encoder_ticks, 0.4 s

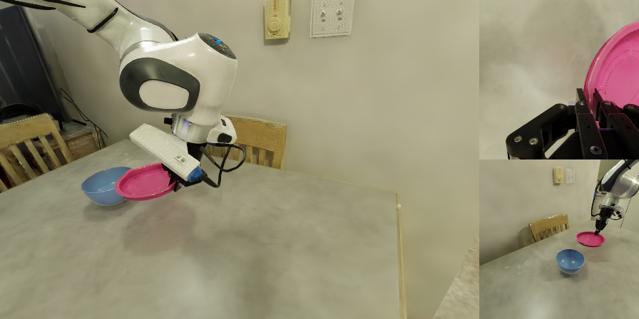R joints -8 36 -9 -100 38 119 -42, 619 -73 117, -3 49 -87, 0 87 49, 11. Camera 283 -468 424, 76 46 -46, 48 -87 -8
1961,2458,1941,910,2481,3402,1575,11

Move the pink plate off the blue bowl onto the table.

1926,2550,1950,978,2490,3398,1519,0
